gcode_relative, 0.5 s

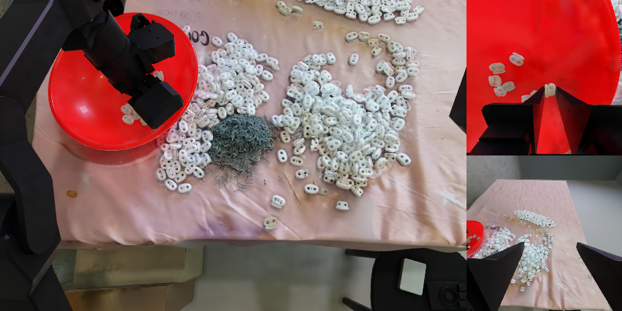R 352 -223 286, 78 1 -63, 2 -100 0, 86. L 427 201 48, -9 -10 -99, -72 -68 13, 15. Camera 185 18 555, 27 7 -96, 2 -100 -7

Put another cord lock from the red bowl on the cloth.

T2 G91 G1 X-17.1 Y-23.6 Z51.8 A0.6 B-0.9 C-3.6 S0.0
